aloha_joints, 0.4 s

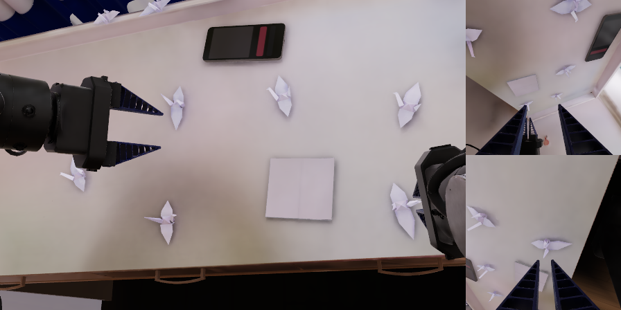R joints -1 -21 -14 -127 -40 103 0, 293 -268 79, 28 17 -95, -95 -8 -30, 19. L joints -36 23 -1 -102 57 102 -18, 409 79 170, 15 -51 -84, 95 -16 27, 47. Camera 139 -222 726, 35 29 -89, -1 -95 -31
[-0.633, 0.402, -0.023, -1.785, 0.987, 1.782, -0.318, 0.45, -0.013, -0.371, -0.253, -2.224, -0.693, 1.799, -0.001, 0.18]

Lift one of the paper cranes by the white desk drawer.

[-0.595, 0.396, -0.056, -1.738, 1.077, 1.671, -0.468, 0.44, 0.002, -0.448, -0.208, -2.221, -0.741, 1.748, 0.061, 0.17]
